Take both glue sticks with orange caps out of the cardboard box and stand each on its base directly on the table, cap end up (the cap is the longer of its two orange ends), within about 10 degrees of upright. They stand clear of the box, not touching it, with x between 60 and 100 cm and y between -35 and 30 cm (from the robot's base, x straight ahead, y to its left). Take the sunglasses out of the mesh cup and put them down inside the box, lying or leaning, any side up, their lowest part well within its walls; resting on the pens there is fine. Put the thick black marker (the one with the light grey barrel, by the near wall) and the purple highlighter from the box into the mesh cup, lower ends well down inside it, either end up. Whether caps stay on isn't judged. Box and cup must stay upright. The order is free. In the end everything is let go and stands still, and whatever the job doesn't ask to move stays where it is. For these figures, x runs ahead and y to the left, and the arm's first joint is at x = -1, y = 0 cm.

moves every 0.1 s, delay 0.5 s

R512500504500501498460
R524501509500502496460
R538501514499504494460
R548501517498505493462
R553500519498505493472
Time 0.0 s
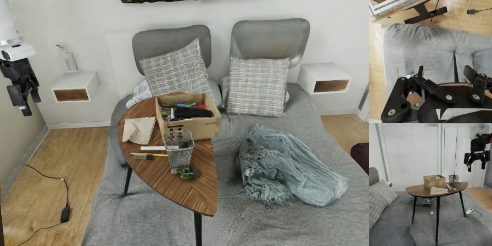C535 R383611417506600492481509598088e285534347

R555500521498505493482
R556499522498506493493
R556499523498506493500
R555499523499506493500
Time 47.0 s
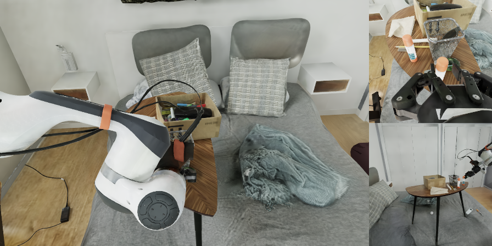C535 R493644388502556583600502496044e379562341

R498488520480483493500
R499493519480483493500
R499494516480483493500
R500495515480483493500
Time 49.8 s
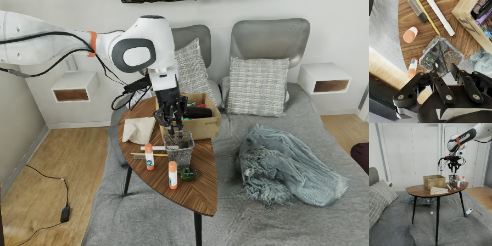C535 R495628417516598490563498577037e373557376

R502507499498497501500
R502505501
R502503502
R502500502
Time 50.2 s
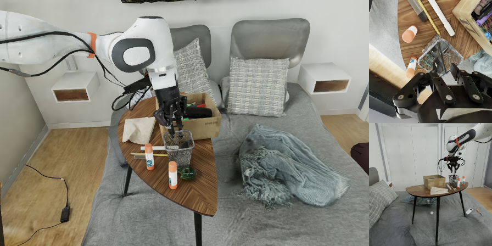C535 R495629417517598489562499578037e372557377

R502498502
R502497501
R502498501
hold
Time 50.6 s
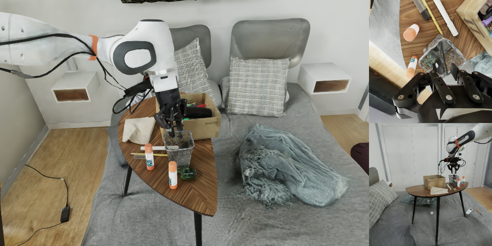C535 R495631416516598487560501580037e373557378

hold
hold
R498501500
R498500500
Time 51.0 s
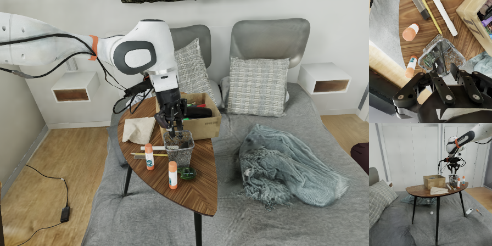C535 R495631416517598487559501580037e373558378

R498500500
R498500500
R499509498
R499518497
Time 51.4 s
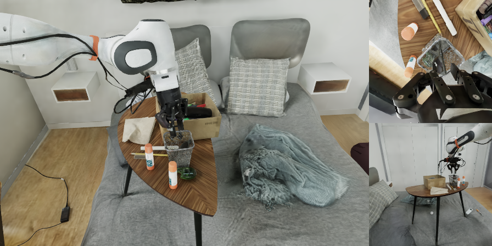C535 R496631417517598487559501580037e373558379

R502529496
R504534495
R505534496
R504528496
R503522497
R502516497
R501513498
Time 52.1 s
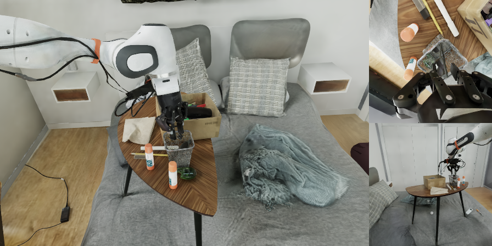C535 R496635416515598486559502580037e374559379

R501512498
R500509498
R500510498
R500510498
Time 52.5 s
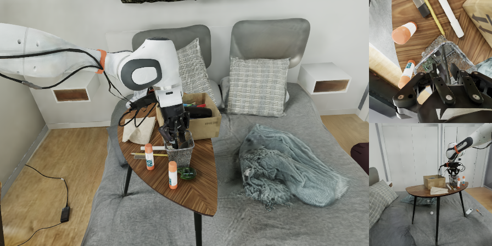C535 R497643415515598486559502580037e376562379

R500511497
R500509497
R500507498
R499505499
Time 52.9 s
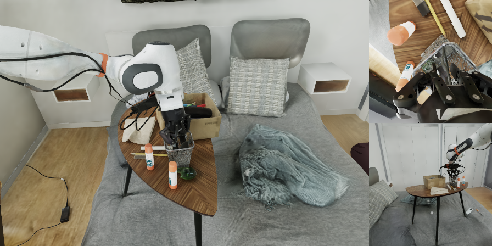C535 R498646415515598486559502580037e377563379

R499503499
R499503499
R499503499
R498502499
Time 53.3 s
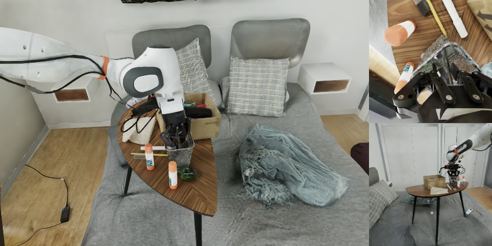C535 R498648414515598486559502580037e377564379

R497501499
R496501499
R496501499
R495501499
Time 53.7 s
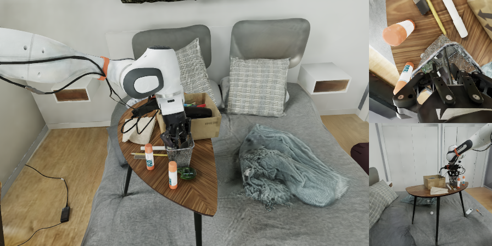C535 R499649414516598487559501580037e378564379

R496502499
R496502499
R497502500
R498502500
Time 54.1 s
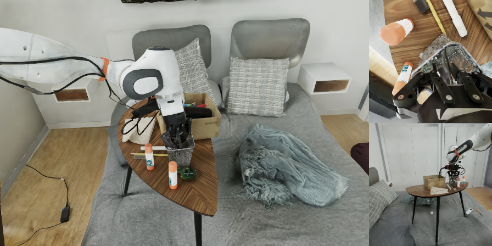C535 R499649414517598487559500581037e377563379

R499502501
hold
hold
hold
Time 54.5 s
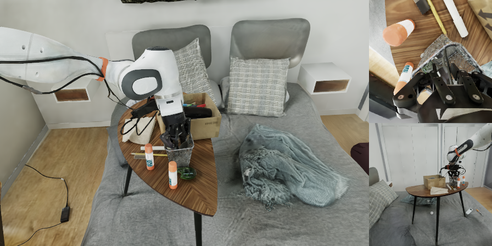C535 R499649414517598487559500581037e377563379

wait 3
R499502500
R499503500
R499503500
R499503500
R499503500500500500463
R499503500500500500463
R500502500500500500467
R500502500500500500467
R500502500500500500467
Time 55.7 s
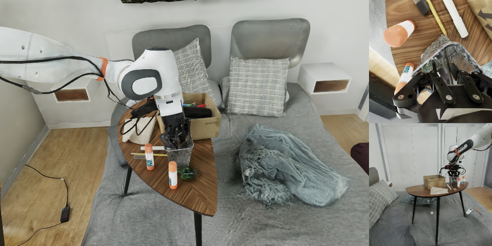C535 R498649414517598488560500580037e377562378

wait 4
R499495501
R498489502
R497471503500500499490
R495453504501500497490
R495431503502500494490
R495414501503499492490
R494429498503499493490
R492428497503500493490
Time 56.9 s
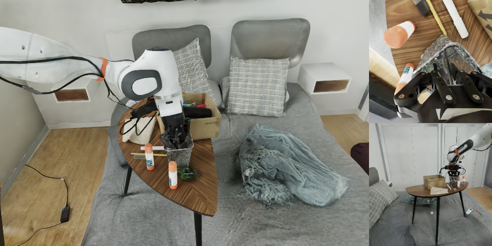C535 R498649414516598488560500580033e376562378

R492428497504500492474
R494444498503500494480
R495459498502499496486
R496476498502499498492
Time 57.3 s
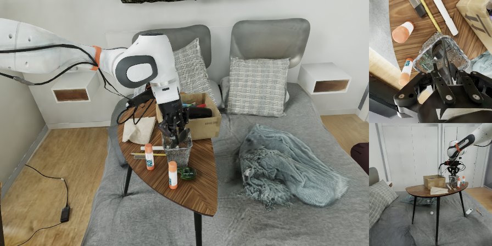C535 R498636416521597490560495580030e373557377

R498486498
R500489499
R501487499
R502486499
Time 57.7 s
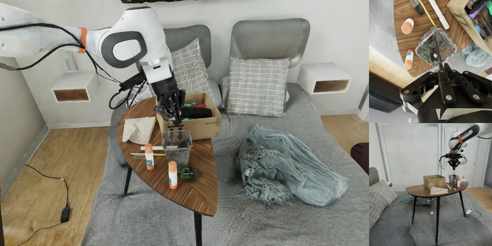C535 R496618416527596493559489580002e367550375

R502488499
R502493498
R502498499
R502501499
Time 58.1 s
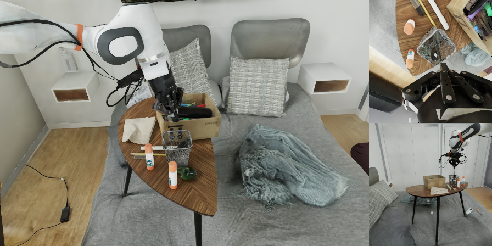C535 R495617416527596493560489580000e365549374

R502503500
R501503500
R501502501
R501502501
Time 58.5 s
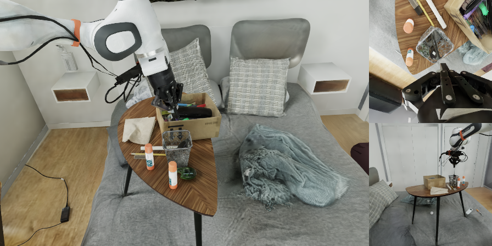C535 R495614416528596494559487579000e364548374

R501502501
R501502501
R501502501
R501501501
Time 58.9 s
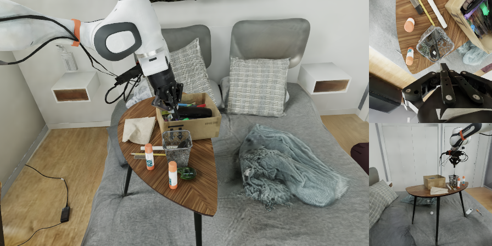C535 R495614415528596494559487580000e364548374

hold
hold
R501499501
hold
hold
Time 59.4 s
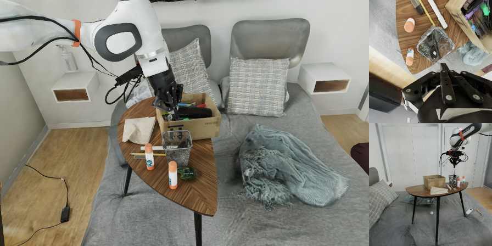C535 R495615415528596494559488580000e364548374

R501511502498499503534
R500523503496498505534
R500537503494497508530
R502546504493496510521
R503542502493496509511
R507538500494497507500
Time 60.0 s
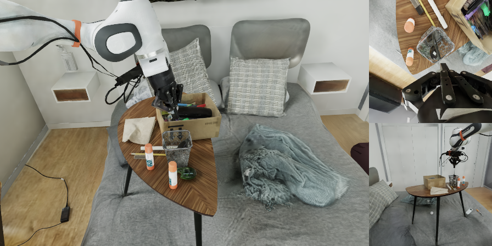C535 R495615415528596494558488580004e365549375

R508531497495498504500
R508525495496499502500
R507516494497499501500
R507512495
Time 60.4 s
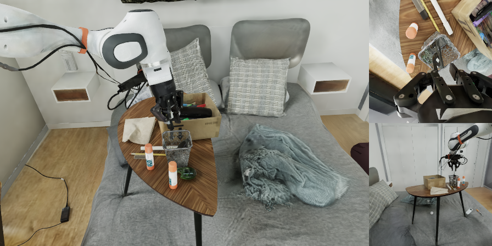C535 R494625417521597491557496582034e368552376

R507510495
R508509495
R508510496
R509510496
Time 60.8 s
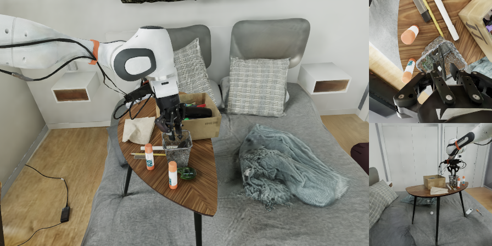C535 R494636417516598488556501583035e373558378

R509510496
R509509496
R508508496
R508505496
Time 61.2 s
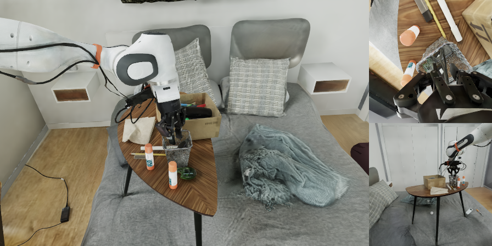C535 R495640416514598488555502583035e374559379

R507502496
R506500496
R506499497
R506500497
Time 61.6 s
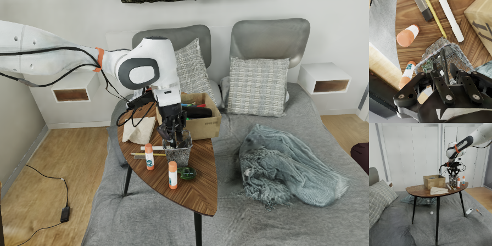C535 R495643416514598487555503583035e375560379

R506499497
R505500497
R504500497
R502501498
hold
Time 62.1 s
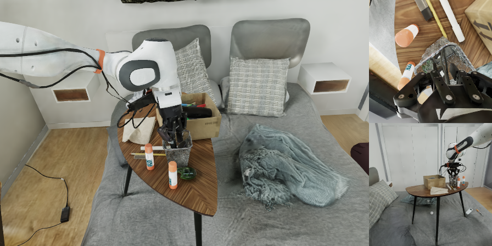C535 R496644416514598487555503583035e375561379

hold
R499500502
R499500502
hold
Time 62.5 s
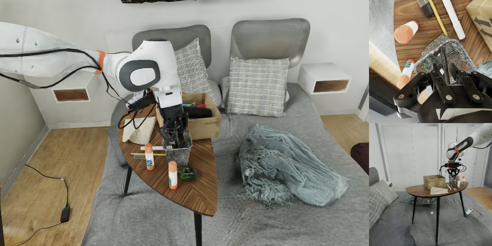C535 R497643415516598486555503584035e375561379

hold
hold
hold
R501504500
